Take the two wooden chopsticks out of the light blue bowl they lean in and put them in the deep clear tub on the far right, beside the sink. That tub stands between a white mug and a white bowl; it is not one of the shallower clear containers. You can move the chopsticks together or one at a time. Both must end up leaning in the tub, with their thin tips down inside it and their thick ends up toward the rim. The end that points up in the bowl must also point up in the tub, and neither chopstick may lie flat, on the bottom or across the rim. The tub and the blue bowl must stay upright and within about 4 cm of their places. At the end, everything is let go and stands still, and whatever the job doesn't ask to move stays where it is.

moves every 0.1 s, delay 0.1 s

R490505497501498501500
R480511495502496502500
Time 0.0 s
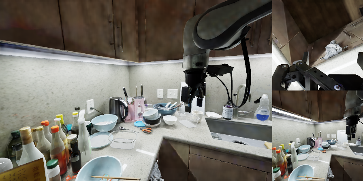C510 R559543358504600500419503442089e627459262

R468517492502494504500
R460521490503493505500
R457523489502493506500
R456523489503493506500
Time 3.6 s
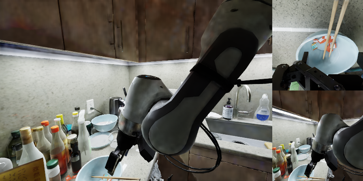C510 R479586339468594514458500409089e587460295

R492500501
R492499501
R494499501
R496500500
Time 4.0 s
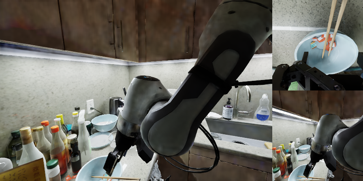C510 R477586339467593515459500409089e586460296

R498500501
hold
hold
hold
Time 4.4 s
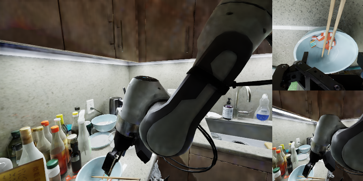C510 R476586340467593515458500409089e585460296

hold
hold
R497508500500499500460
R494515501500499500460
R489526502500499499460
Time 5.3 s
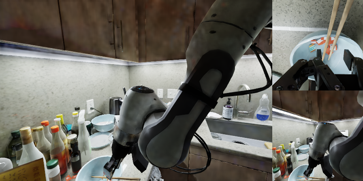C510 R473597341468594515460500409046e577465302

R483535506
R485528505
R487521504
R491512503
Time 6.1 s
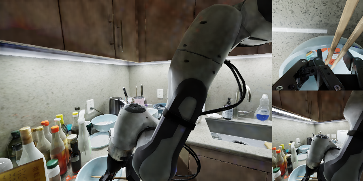C510 R468608342468594514460500408035e567472306

R500498501500500500489
R500498501500500500474
R501498501500500500484
R501498500500500499478
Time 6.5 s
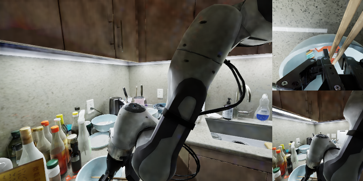C510 R468608342467593514460500408013e567472306

R501499500500500499488
R502488500500500499488
R503477500500500499488
R505459499
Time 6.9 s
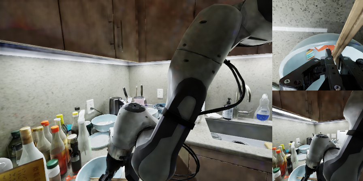C510 R467607343467593514460500408012e568471306

R507445498
R510435497
R512432496
R515436494
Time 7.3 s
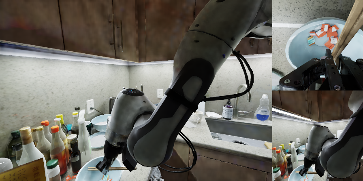C510 R466591343466593515459500409012e576466303

R516442493
R515463493
R514480493
R512495494
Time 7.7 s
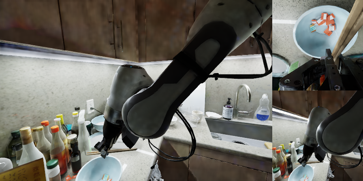C510 R467576343467593516459501409012e584461297

R511502494
R510503495
R509502495
R508500496
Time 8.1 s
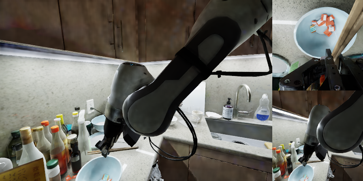C510 R468577342467593515459500409012e585460296

R506498497
R504497498
R502498499
hold
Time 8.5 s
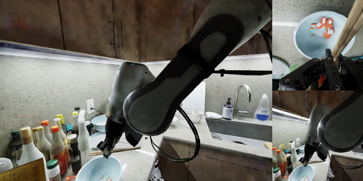C510 R470576342468594514460500408012e586460296

hold
hold
hold
R502501516499503500490e498501505
R512501558498509500490e496504515
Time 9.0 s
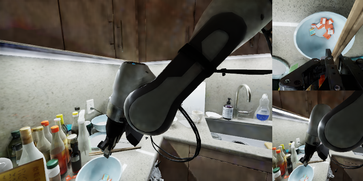C510 R470576342468594514459500409012e586460296

R534503618497518500490e494508530
R529502606498515500490e493508528
R553506648498521500490e492514543
R535509603498515500490e490513535
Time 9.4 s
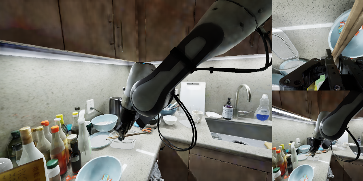C510 R484575373471594518444498417012e588461302

R574511647497522501490e493518549
R554511608498516501490e493516539
R606512650499523501490e500521553
R578511608499517500490e498518541
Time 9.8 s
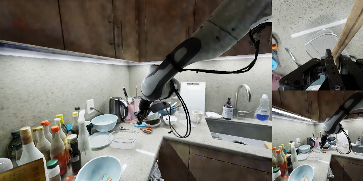C510 R509576410474594522428496431012e589463312

R634511637500523500490e508523553
R596510598500517500490e504520541
R648509615501522499490e514525549
R604508581501515499490e508521538
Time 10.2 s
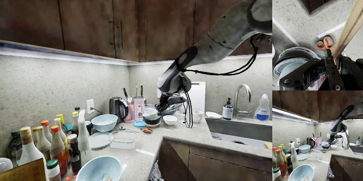C510 R549577443479594527414495449012e594467322

R648506587503519498490e517525543
R602507561502513499490e511520533
R632505560503515498490e518523536
R635504552503514497490e520523534
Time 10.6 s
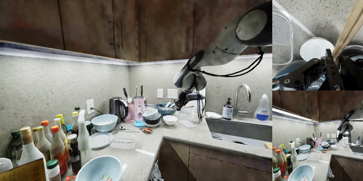C510 R590577461484593532406496465012e600471330

R600504540503510497490e514520528
R574504530502507497490e510518523
R532505521501503497490e502514517
R510506517
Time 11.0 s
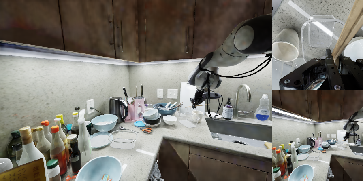C510 R619576467489593535403498475012e606474335

R501506514
R501507512
R502507511
R502506510
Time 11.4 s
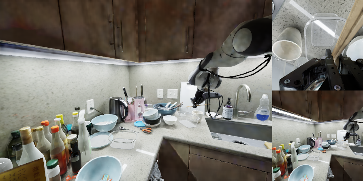C510 R619576468489593536403498474012e606475336

R502506509
R503504506
R503502504
R502500501
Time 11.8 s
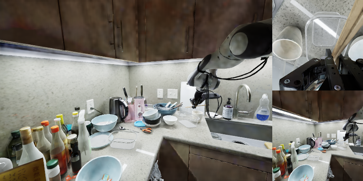C510 R619578471490593536404500474012e605476338

R502499500
R501498498
R500499498
R500499498
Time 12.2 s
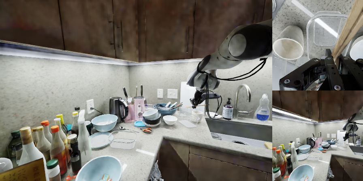C510 R619578471490593536403500474012e605477339

R500499498
R500499498
R500499498
R500499498
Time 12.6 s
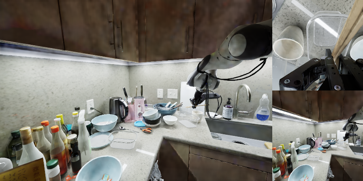C510 R619578471491593536403500475012e605477339

R500499498
R500499498
R500499498
R500499498
R500499498
R500499498
R500499498
R500499498
R500500498
R500500498
R500501498
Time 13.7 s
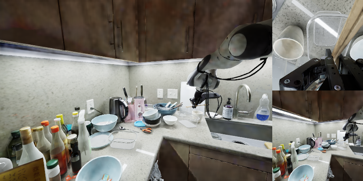C510 R619577471491593536403500475012e605477338

hold
hold
hold
hold
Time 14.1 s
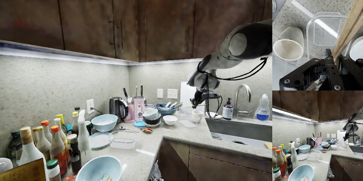C510 R619578470491593535403500475012e605477339

hold
R498509502
R496518503498501500490
R494530506496501499490
R492539510495501498490
R493546514495501498490
R493547519495501498490
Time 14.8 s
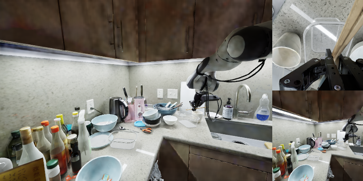C510 R618584469491594532403499475012e604478340

R494547521496501498490
R496545522497501498490
R497543522498501498490
R497541522498501499490
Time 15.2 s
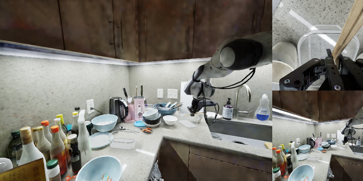C510 R616596470493596527403499476012e602485346

R498534521
R499528520
R499520518
R500514517
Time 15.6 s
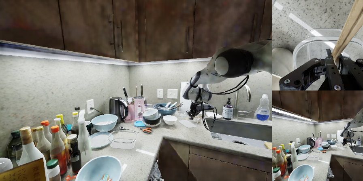C510 R616605472494597525403500476012e601491350

R500509515
R499508514
R499507513501501501514
R499508512501501501512
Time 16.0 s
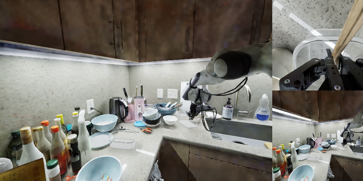C510 R616606473494597525403500476012e601493352

R499508512501501501526
R499508511501501501518
R500493506500500501514
R502477500500500501507
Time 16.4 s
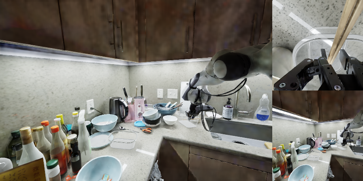C510 R616607475494597525403500476035e602493352

R503455492500500501540
R504438484500500501540
R504429477499500500540
R503428471499500500540
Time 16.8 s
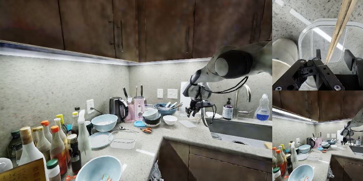C510 R617594477493596527403500477058e603489349

R501450471498500500531
R500472473498500500521
R500491477498500499511
R500500481
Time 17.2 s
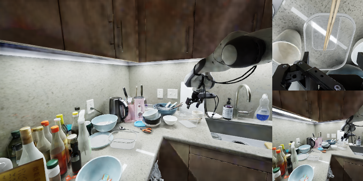C510 R617581473492596527403499477089e603482344

R500502484
R500499486
R500497489
R500496492
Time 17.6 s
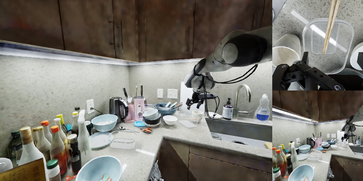C510 R617583471493597525403499476089e603481343

R501496496
R501498499
R501500502
R501502503
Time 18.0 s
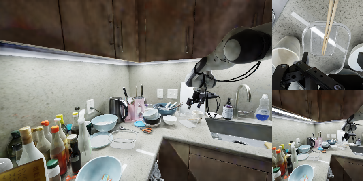C510 R617581468493597525403499477089e602479341

R500502504
R500502503
R500501503
R500502503
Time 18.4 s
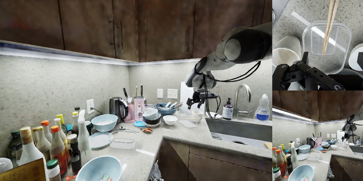C510 R617581469494596526403500477089e602479341

R500502503
R500502503
R500502503
R500502503
R500501503
R500501503
R500500503
R499499503
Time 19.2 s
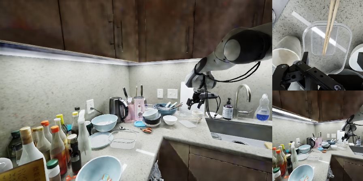C510 R617582469494596526403500477089e602479341

R500499502
hold
hold
hold
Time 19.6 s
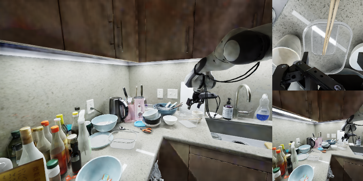C510 R617582469494596526403500476089e602480341

hold
hold
hold
hold
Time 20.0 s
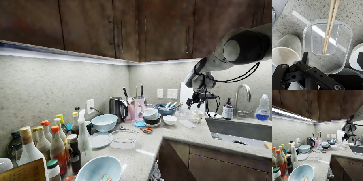C510 R617582469494596526403500477089e602480341

hold
hold
hold
hold
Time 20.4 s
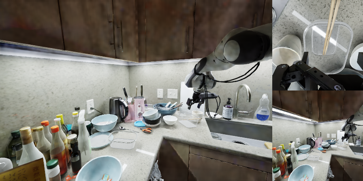C510 R618582469494596526403500477089e602480341

hold
hold
hold
hold
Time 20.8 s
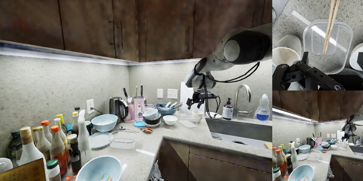C510 R617582469494596526403500477089e602480341

done
